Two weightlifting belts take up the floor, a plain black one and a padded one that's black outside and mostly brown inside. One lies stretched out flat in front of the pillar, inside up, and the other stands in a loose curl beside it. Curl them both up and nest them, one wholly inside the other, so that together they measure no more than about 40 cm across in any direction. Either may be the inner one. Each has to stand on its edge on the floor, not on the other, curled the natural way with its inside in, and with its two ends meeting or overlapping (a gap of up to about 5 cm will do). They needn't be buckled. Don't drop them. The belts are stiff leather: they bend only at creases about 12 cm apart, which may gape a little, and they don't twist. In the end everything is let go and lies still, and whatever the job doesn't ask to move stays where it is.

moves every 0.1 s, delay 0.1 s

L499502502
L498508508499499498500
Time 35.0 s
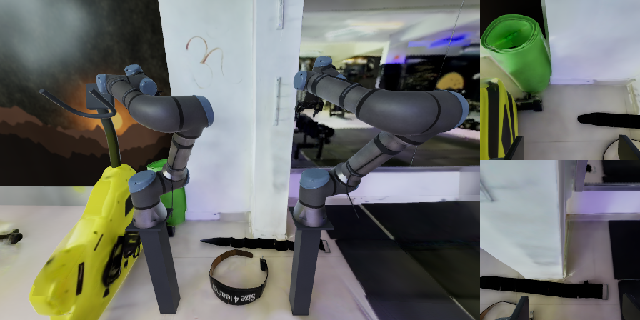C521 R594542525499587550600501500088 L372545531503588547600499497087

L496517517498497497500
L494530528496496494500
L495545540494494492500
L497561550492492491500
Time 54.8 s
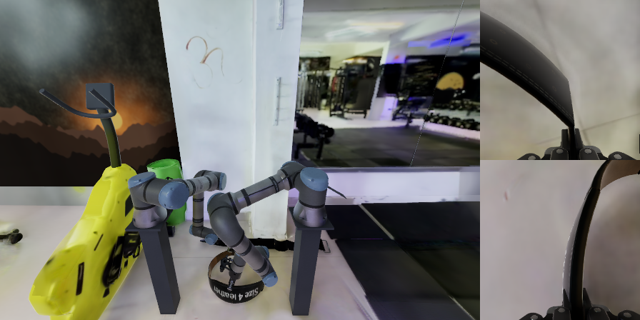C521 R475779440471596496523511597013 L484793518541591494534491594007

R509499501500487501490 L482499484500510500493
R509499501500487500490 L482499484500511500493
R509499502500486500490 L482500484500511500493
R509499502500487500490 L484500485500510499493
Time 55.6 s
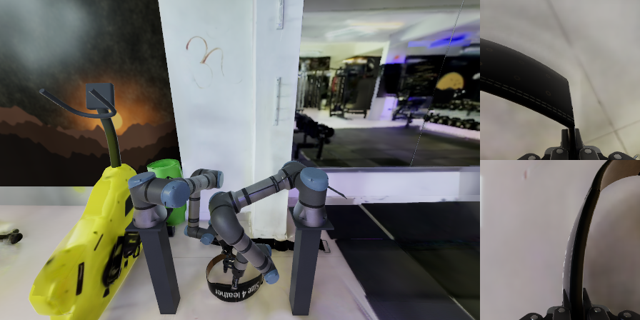C521 R480778441473596490501511599013 L476793511539591487550491586007

R508499503500488501490 L485500485500510500493
R508499503500488501490 L486499484500510500493
R508499503500487500490 L486499483500510500493
R508500504500487500490 L486499482500511500493
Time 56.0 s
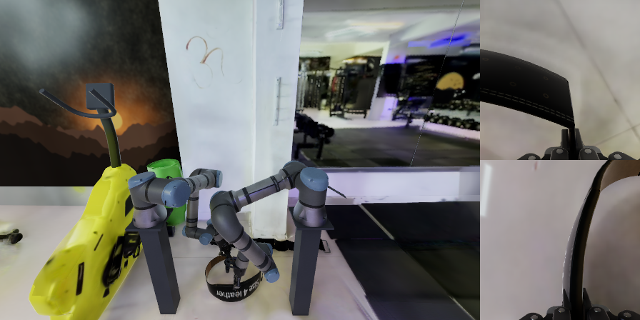C521 R483778442474596487489510599013 L472793506538591483558491581007

R508500504500486500490 L485500481500511500493
R507500503500488500490 L487500483500510500493
R507499504500487500490 L487500482500510500493
R507499504500487500490 L487500482500510500493
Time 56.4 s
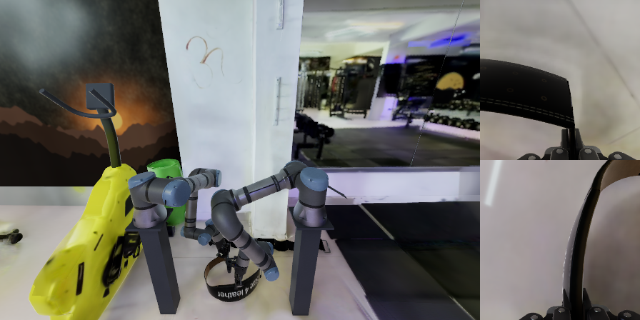C521 R485779442475596485480510597013 L469793502537591480564491576007

R507499505500486500490 L487500480500510500493
R507499505499486501490 L487500479500511500493
R505499504499488501490 L489500482500509500493
R504499506499487501490 L488500482500509500493
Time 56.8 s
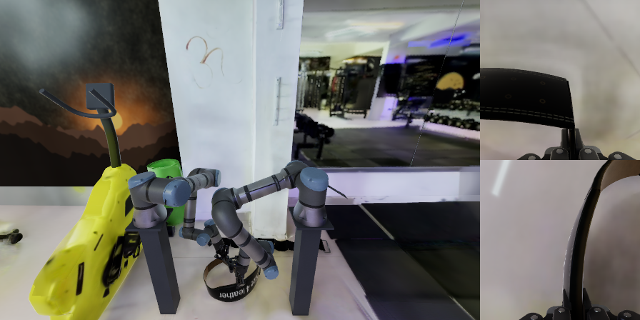C521 R487779443477596482469511594013 L466793498535591478570490570007

R504499508500486501490 L488500481500508500493
R504499510500484500490 L487500480500508500493
R504498510500485500490 L487501481499508500493
R503498513500484500490 L487501483499507500493
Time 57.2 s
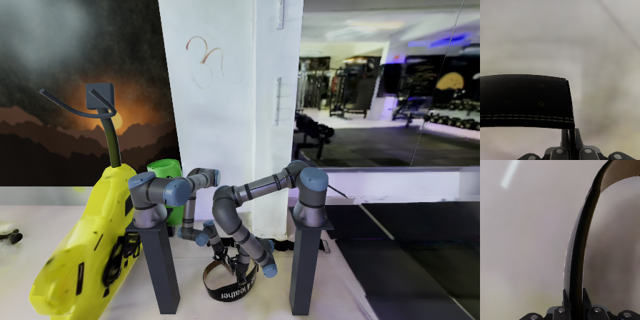C521 R489779445480596479458511590013 L463792494533591476575490565007

R502498517500483500490 L486501485499506500493
R501499520500482501490 L485501486499505500493
R500499517500485501490 L488501488500503500493
R498499518500485501490 L492501491500503500493
